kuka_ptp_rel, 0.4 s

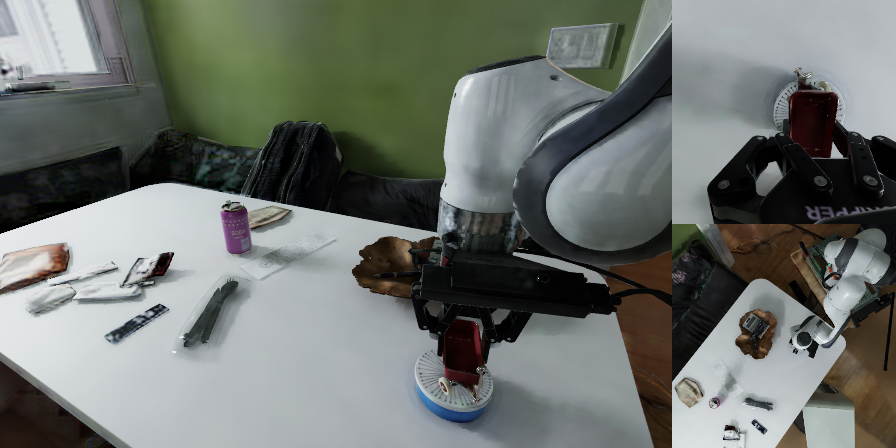R joints 58 18 -26 -140 17 156 71, 417 231 80, -1 -1 -100, 82 57 -2, 50. Camera 253 569 431, 71 -57 -43, -64 -77 -3

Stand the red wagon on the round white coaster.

PTP_REL {A1 0.12, A2 0.05, A3 -0.12, A4 0.03, A5 0.24, A6 0.01, A7 -0.22}
GRIP(9.8)
